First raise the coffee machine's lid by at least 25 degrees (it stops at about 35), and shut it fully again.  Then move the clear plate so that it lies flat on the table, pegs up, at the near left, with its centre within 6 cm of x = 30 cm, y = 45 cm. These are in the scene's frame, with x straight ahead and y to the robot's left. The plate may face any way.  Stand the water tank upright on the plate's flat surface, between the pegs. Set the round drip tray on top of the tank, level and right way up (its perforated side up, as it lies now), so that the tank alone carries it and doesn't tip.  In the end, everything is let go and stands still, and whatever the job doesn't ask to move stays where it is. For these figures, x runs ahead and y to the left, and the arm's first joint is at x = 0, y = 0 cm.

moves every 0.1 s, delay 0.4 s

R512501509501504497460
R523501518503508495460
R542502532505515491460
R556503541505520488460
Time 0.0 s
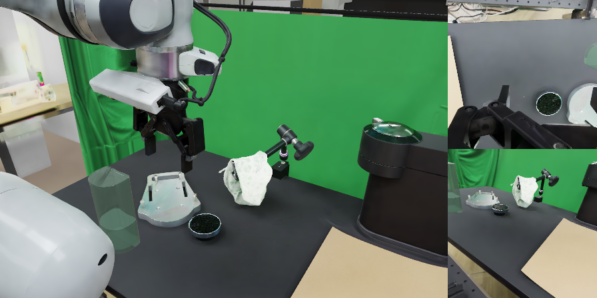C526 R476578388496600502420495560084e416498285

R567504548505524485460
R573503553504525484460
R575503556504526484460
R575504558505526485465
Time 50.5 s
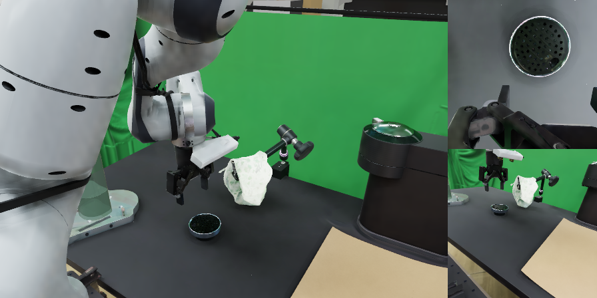C526 R480637443503600500435502424084e483497352

R497504509
R496505507
R497504504
R499503501
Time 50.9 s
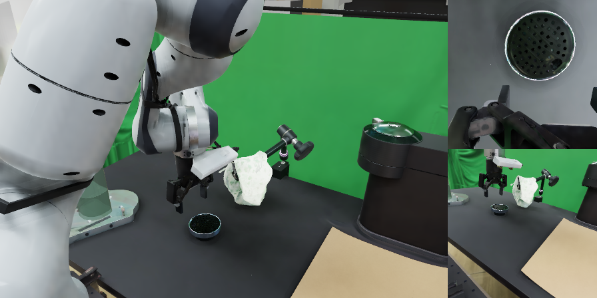C526 R480642444501600501434501425084e487501355

hold
R502500498
R502499498
R501499498
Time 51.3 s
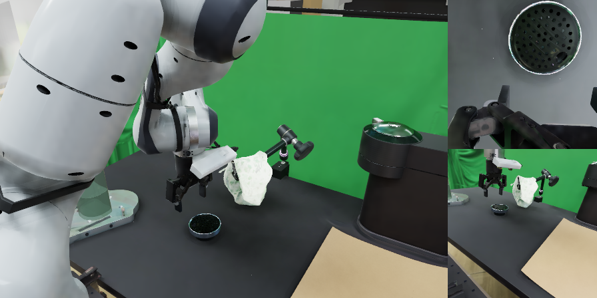C526 R479643446500600501434501425084e488502357

R500499498
R500499499
hold
hold
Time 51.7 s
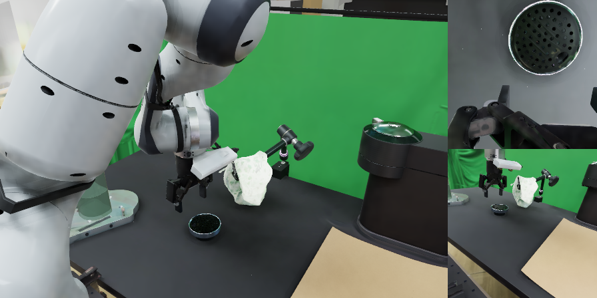C526 R479643446499600501434500425084e489503357

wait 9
R498511502
R496523505
R496534506
R494541509
R496541508
R499540506502501503500
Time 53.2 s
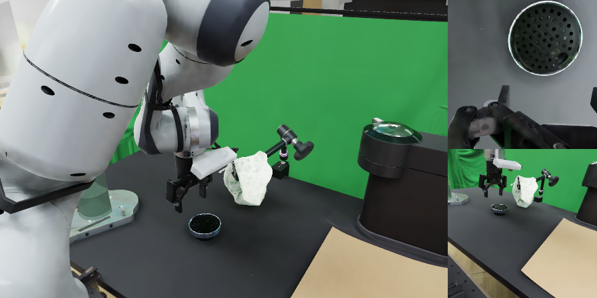C526 R479644446500600500434500425084e489503358

R504530502502501503500
R508521499502501503500
R510513497502501503500
R511508495502500503500
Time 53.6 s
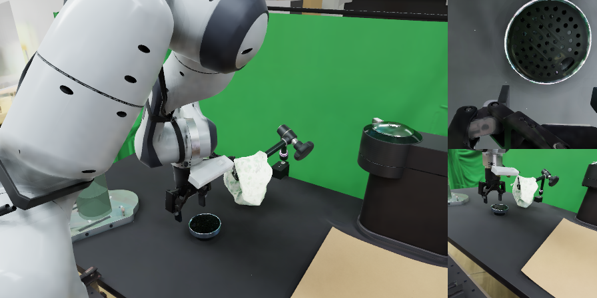C526 R478652446503600499435501424084e489507363

R511506493502500503500
R512505491502499503500
R508505492502499503500
R503505493502498503500
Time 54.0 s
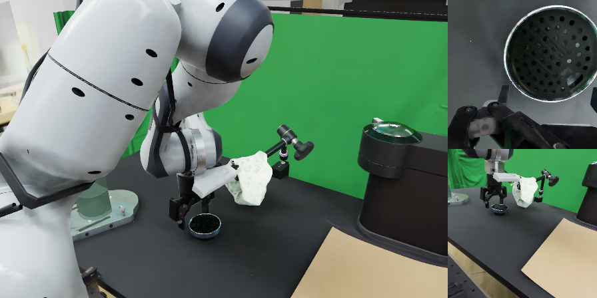C526 R481657444503600499434501425084e491510364

R500505495502498503500
R498505496502497503500
R498505496501497503500
R498505496501497503500
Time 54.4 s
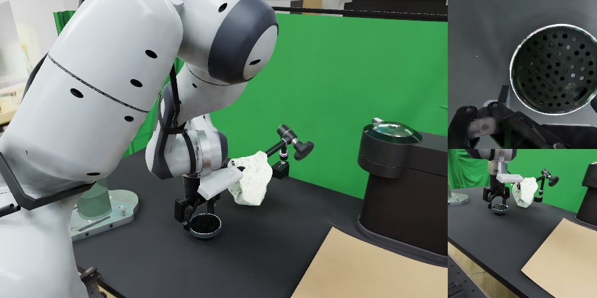C526 R485657443503600499432501426084e492510363

R499504496501498502500
R499503498
R499502499
hold
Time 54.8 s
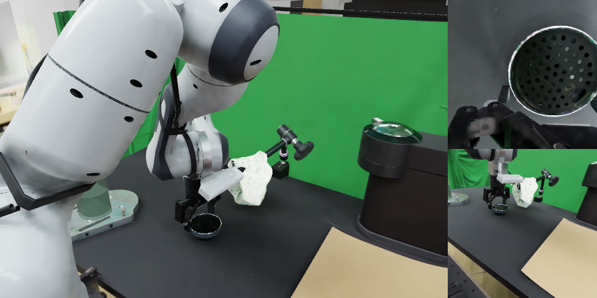C526 R485657443502600500433501426084e493510363

hold
hold
hold
hold
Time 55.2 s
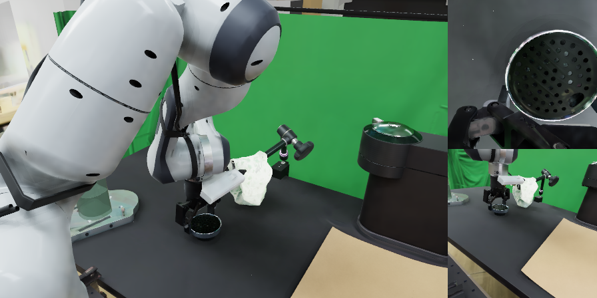C526 R485658442501600501434501425084e493510362

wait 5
R499500501500501500460
R499500501500501500460
R499500501500501500460
R499500501500501500460
R499500501500501500460
hold
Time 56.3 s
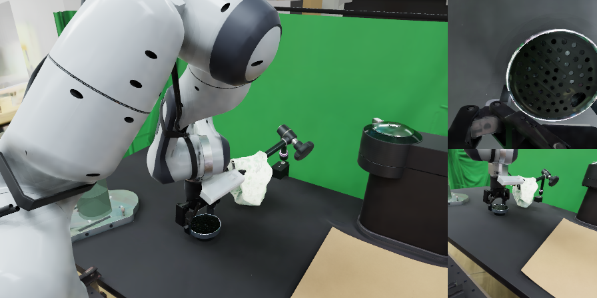C526 R484658442501600501434501425081e493510362

hold
hold
hold
hold
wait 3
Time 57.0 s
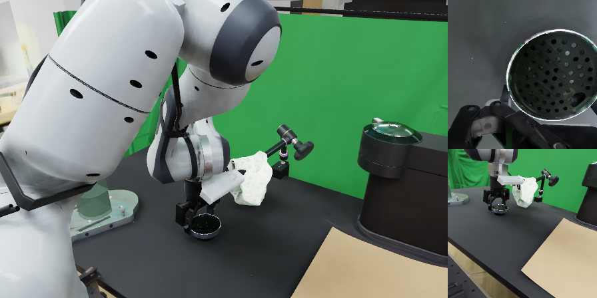C526 R484658442501600501434501425081e493510362

hold
hold
hold
hold
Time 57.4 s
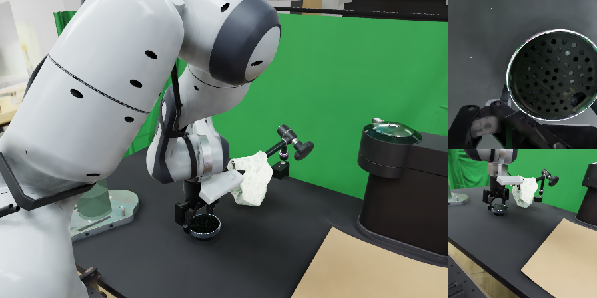C526 R484658442501600501434501425081e493510363

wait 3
R501491500
R501482500
R501466500
R502451498
R505437493499497498490
R506429488498496497490
R506427483498496496490
R506427480497496495490
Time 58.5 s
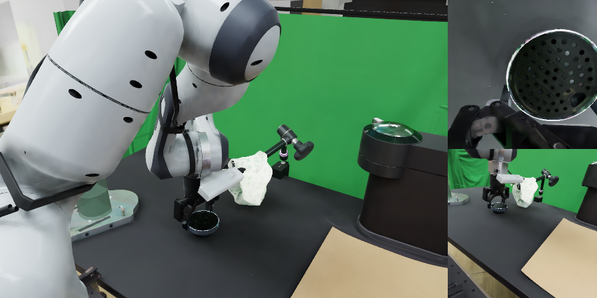C526 R483655444498600502432500427081e492508361

R503430479497496495490
R500433479496496494490
R484440482496496494490
R477451484496496493490
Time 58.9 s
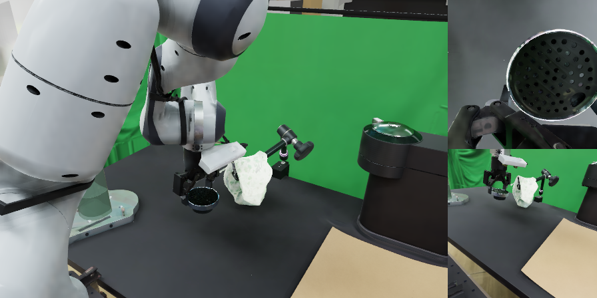C526 R483639447496600504431500427081e488501354

R476468483495496492490
R468474485494497491490e455486487
R459476488494498492490e483493486
R447469495496499495490
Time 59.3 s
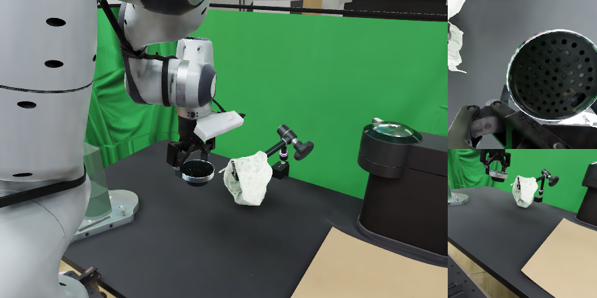C526 R478615448493600505432499427081e473490344

R442461501497500496490
R438457506499500497490
R436458508
R434468509499500497490
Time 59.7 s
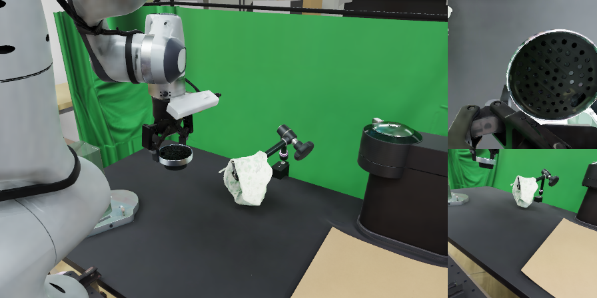C526 R464605448497600503434500425081e460485341

R430479510499500496490
R427487511498500496490
R426492514498501495490
R434495515498501494490
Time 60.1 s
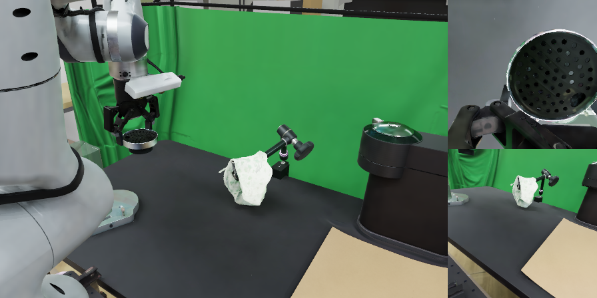C526 R444595450497600502434500425081e459485339

R442497516498501493490
R456503515498501493490
R467507514499501493490
R481515511499501493490
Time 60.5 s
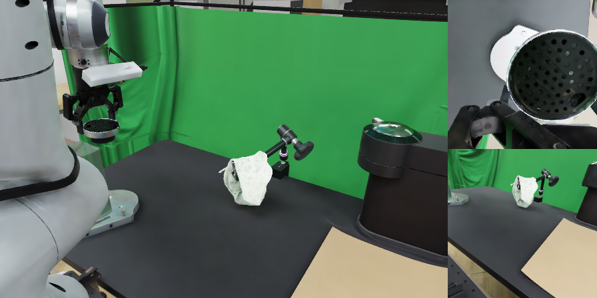C526 R417589453494600502435498424081e450484342

R491520509498500494490e451512508
R499524507498500495490e457512507
R504526508499499496490
R507525509500498496490
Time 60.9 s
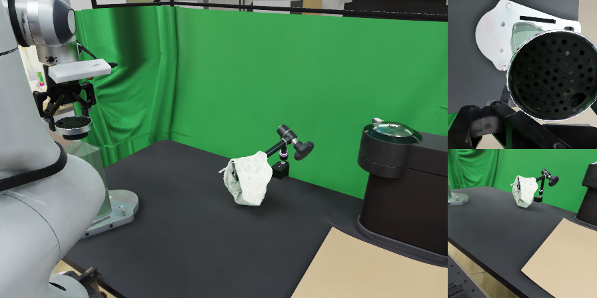C526 R400589456496600502434499425081e435485345

R507523509501498496490
R508517507501498497490
R508512506500498497490
R508509505
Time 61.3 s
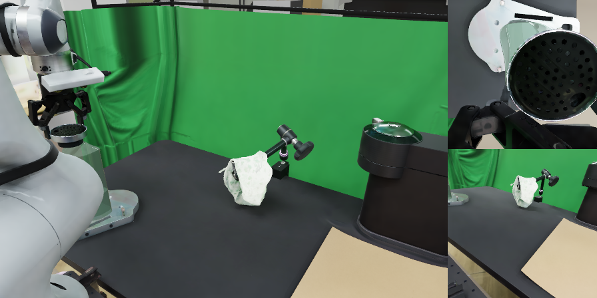C526 R397595456497600500433498426081e426487347

R508507504
R508506504
R508505505
R507505504
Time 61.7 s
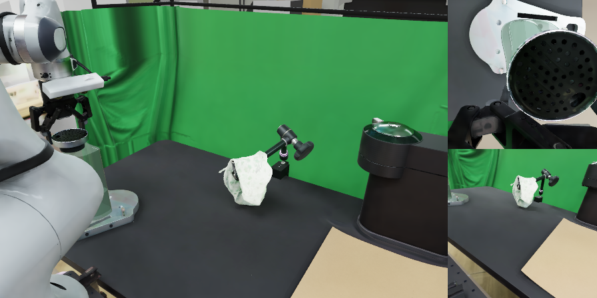C526 R397598457499600501433500426081e421489348

R504503503
R500502502
R498500502
R497499502
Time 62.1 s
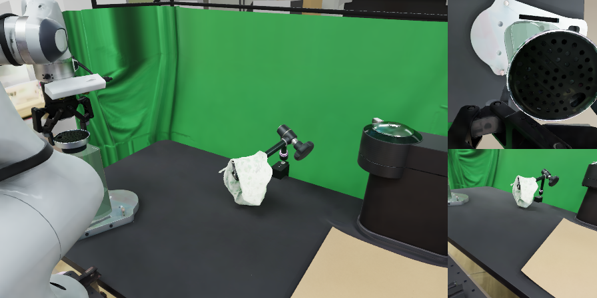C526 R398599457500600500434500425081e420489348

R498498501
hold
hold
hold
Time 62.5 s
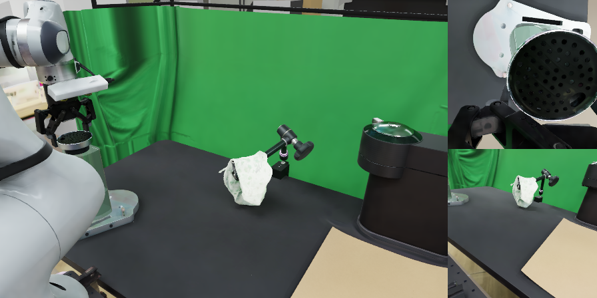C526 R399600458501600500434501425081e419490349

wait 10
R500500498500500501514
hold
hold
hold
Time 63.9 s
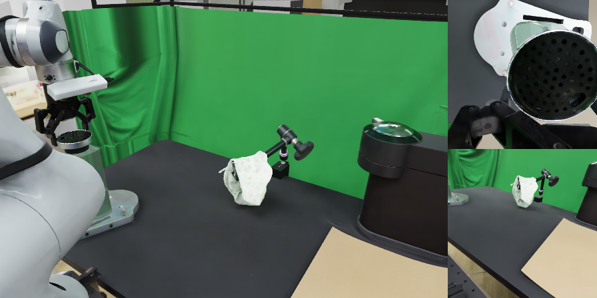C526 R399600458501600501434501425081e419490349

hold
hold
R501501498
R501501498
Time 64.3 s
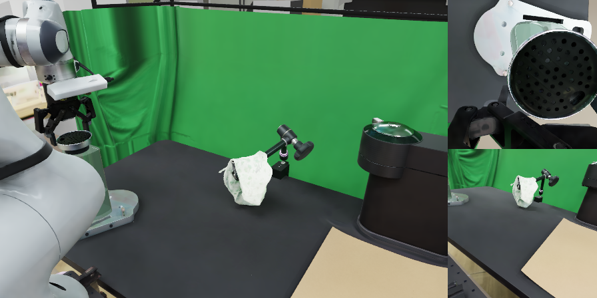C526 R399600458501600501434501425084e419490349

R501501499
hold
hold
hold
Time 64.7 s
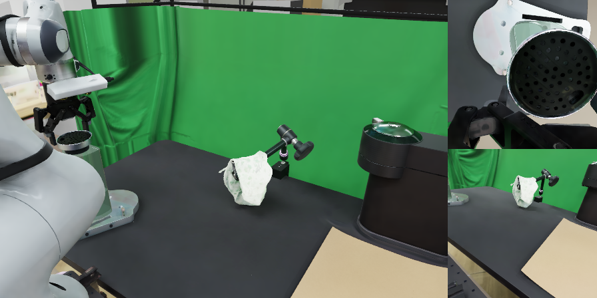C526 R399599458500600501434501425084e420490349

R495499505
R490498510
R484495515
R480493519
R483484519
R487476517500500497500
R492462514499500497500
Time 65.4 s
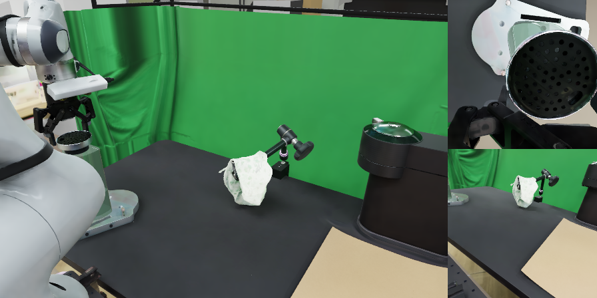C526 R398599458499600501434500425084e420490349

R495450511499501497500
R498449510500501497500
R500451507500502496500
R501466503500502496500e499499497
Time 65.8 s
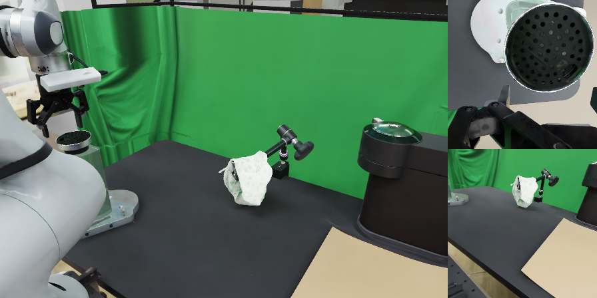C526 R393594461498600501435499424084e419490349

R501480501500502496500
R502490501500501496500
R501496500500501496500
R502497501500501496500
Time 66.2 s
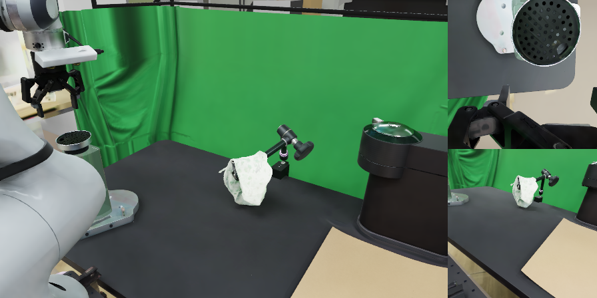C526 R392581463497600501435499424084e420490349

R502497501500501496500
R502497502500501496500
R501498503500501497500
R501499503
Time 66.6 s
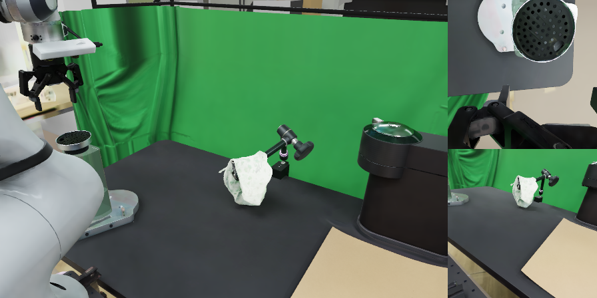C526 R392578463497600501435499424084e420489348

R501501503
R502502502
R501501501
hold
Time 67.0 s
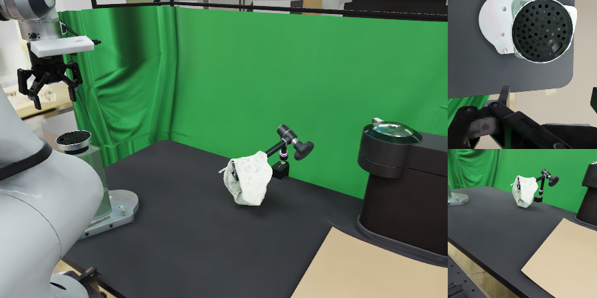C526 R392577463499600500435500424084e420489348

hold
hold
hold
hold
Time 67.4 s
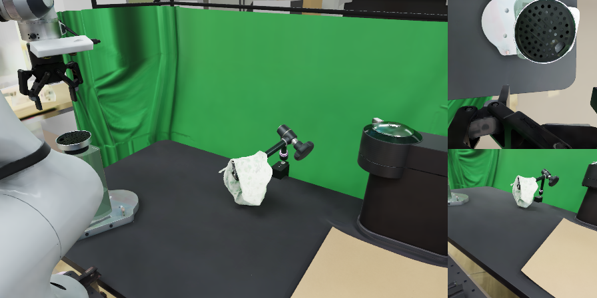C526 R392577464501600501434501425084e419490349

hold
hold
hold
hold
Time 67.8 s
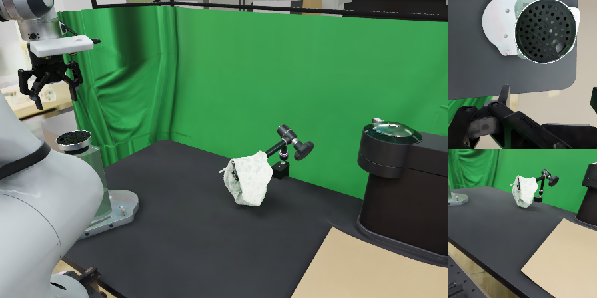C526 R392577464501600501434501425084e418490349

hold
hold
hold
hold
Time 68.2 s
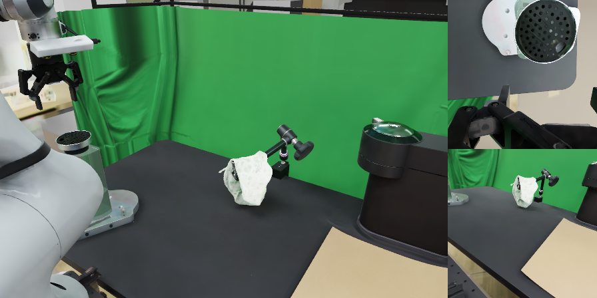C526 R392577464501600501434501425084e418490349

hold
hold
hold
hold
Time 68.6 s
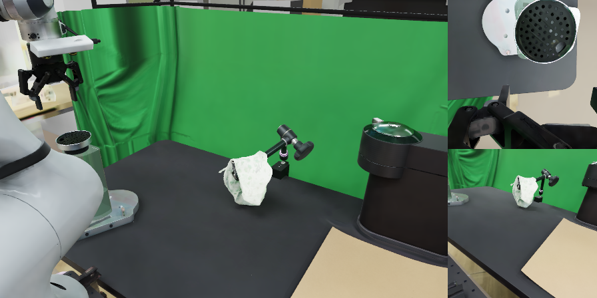C526 R392577464501600501434501425084e418490349

done
